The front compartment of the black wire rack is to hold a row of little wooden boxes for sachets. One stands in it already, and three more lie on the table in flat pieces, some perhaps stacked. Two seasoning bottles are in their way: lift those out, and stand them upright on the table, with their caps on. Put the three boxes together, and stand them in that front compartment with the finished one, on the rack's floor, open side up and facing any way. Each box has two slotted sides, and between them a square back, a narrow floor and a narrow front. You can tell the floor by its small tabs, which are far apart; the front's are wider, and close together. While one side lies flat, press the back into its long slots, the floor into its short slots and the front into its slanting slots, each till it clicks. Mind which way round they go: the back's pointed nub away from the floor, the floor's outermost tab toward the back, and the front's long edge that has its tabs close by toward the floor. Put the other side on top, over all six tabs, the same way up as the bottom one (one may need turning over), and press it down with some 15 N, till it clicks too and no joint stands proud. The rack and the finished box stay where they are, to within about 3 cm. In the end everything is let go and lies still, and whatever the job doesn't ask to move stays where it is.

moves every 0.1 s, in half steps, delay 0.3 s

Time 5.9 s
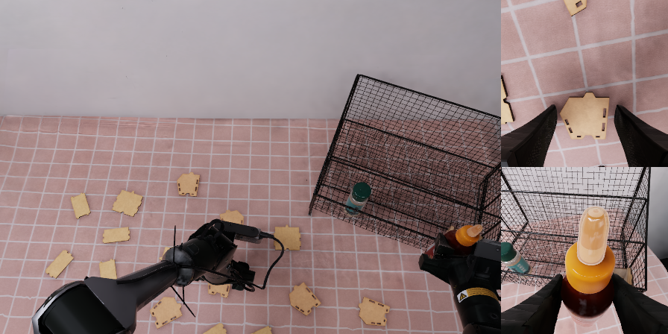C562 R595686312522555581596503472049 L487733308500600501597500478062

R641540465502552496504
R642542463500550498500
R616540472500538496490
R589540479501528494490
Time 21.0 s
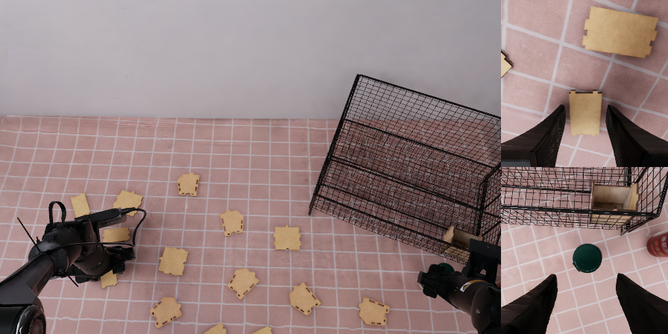C562 R593704300511592538595502469062 L428733311500600500597500526043

hold
hold
hold
L500500500500500500479
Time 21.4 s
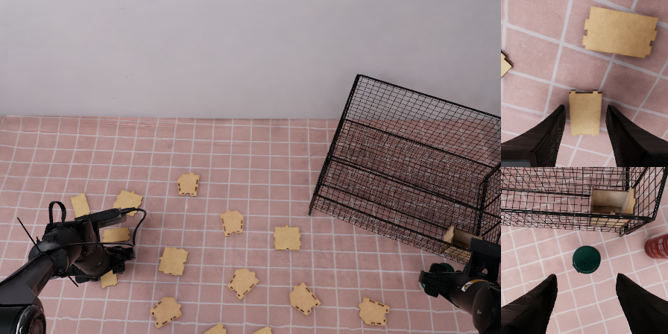C562 R593703300511591539595501469062 L428733311500600500597500526043

L500500500500500500479
L496500498498500502489
L496500498498500500491
L496500498498500500491
L496500498498500502491
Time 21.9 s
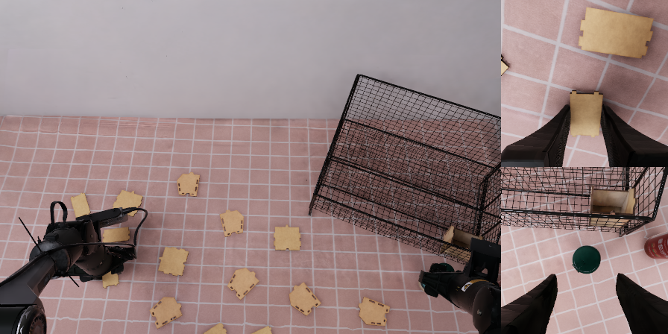C562 R593703300511591539595501469062 L429733311500600500597500526032

L496500498
L496500498
L496500498
hold
L496488498
L495476495
L495466495
L492458497
L494462501
L494472503
L494478503
L493480505
